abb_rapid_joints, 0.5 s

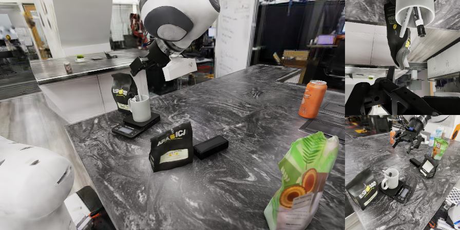R joints 24 -22 -29 -132 46 103 -110, 442 137 246, 0 82 -57, -100 0 0, 85. Camera 34 -383 390, 65 61 -45, 66 -75 -5
MoveAbsJ [23.9,-22.0,-29.4,-131.8,46.1,103.1,-109.7], vmax, fine, tool0;
g_MoveTo 84.6;

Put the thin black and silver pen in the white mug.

MoveAbsJ [23.7,-22.5,-29.0,-132.1,46.1,103.3,-109.6], vmax, fine, tool0;
